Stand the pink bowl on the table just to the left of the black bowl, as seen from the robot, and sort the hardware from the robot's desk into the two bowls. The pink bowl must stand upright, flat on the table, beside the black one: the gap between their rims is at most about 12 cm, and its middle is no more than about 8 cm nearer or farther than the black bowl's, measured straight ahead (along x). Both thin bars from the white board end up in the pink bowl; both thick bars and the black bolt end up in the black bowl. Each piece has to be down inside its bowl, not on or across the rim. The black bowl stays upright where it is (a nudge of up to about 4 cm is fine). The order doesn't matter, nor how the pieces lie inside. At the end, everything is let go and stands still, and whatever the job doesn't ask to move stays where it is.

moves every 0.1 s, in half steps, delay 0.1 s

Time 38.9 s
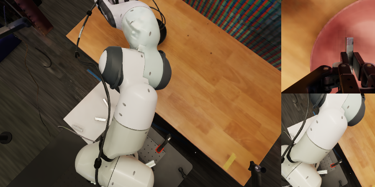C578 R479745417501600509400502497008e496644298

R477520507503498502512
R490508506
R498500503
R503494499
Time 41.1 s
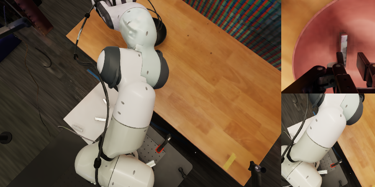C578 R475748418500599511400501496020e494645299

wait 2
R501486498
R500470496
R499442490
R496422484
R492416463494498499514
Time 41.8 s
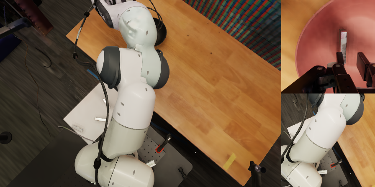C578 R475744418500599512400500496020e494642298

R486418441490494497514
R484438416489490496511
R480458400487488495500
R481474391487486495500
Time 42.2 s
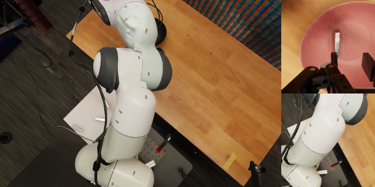C578 R473732411501600509400502494034e495631293

R481486387485486494500
R481492387487486495500
R480494388487484495500
R478494392490484494500
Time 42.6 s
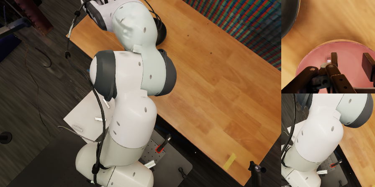C578 R471732397504600502401504489034e495622287

R476492395490484494500
R476490400491484495500
R475490401492484498500
R475490404492484498500
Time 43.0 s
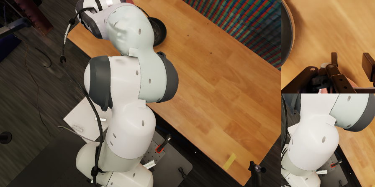C578 R468733381507600495402506482034e494615281

R473490408494482499500
R473490412495482497500
R470492413497482498500
R471492415497482498500
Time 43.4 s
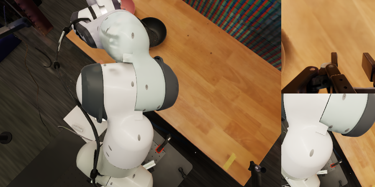C578 R466734365510599488403507476034e493608275

R471492415497482501500
R470492417497482501500
R472494418497482501500
R471494420497482501500
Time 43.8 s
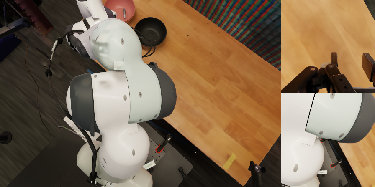C578 R463736350512598483405506469034e490603268

R470496422499482502500
R469496423499482502500
R469496426502482501500
R469496426502482501500
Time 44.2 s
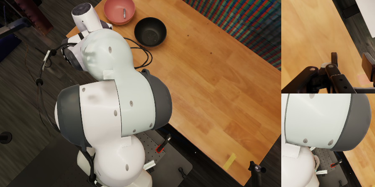C578 R460738334513597479407505463034e487599262

R468496428502482501500
R468496428501482503500
R469496431501480503500
R468498432502480501500
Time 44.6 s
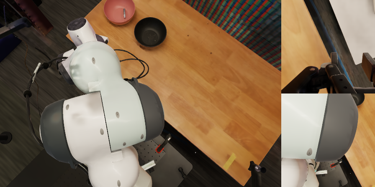C578 R457740319515596475409503458034e482595256

R469498435502480501500
R470498445503482502500
R473494463505484503500
R475492476505484503500
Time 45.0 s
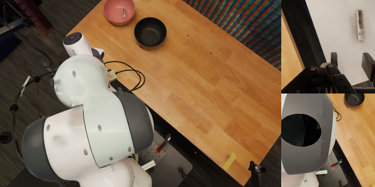C578 R454742304516595472412501453034e477592249

R473492486505484503500
R472492493505486503500
R470492499507486504500
R470490508507488504500
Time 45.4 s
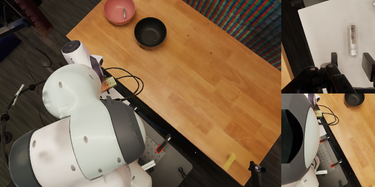C578 R454743298517594471413501451034e474591245

R470490512507488504500
R469490514507488504500
R465490512507488504500
R463490511507486504500
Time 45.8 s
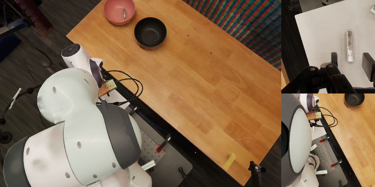C578 R454743295517594471414500450034e472591243

R465490512507486504500
R467488517507488504500
R468488523507488504500
R468488527507490504500
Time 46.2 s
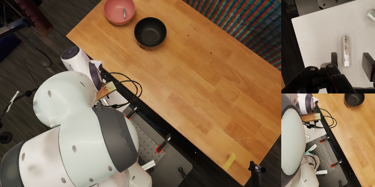C578 R454744293518594470414500449034e471590242

R467488529509490505500
R465488528509490505500
R467488529507490504500
R471488525505490503500
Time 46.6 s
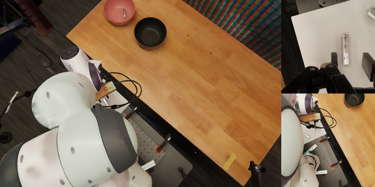C578 R453744294517594472415500448034e470590241

R479490520503494502500
R486494515
R493498508
hold
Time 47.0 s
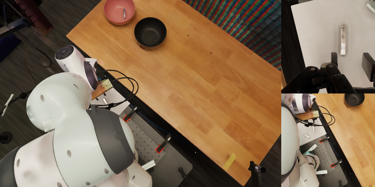C578 R450742296518595475417501445034e470590241

hold
hold
hold
hold
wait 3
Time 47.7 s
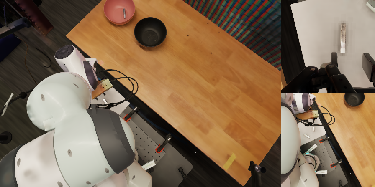C578 R450742296517595475417500445034e470590241

hold
hold
R503498502
R503498502
R503498502
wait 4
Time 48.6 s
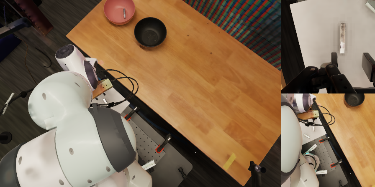C578 R450742296517595474417500445034e470590242

R508524491
R514548480
R517572471
R511588465500506504500
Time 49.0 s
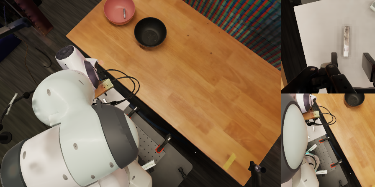C578 R453745296521594475418503444034e474591246

R501586466500506507500
R493578468499506509500
R485562475502504508500
R482548480503502506500
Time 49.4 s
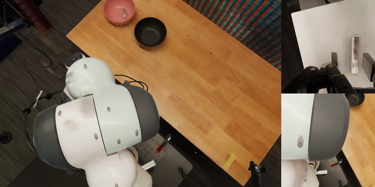C578 R456756292519594473416501445034e481595257

R480532486504502505500
R481522489
R481512493
R481508496
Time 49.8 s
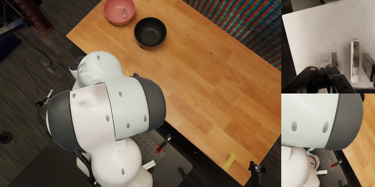C578 R456760290518594472416500446034e484598261

R483506497
R483506497
R483506497
R483504497
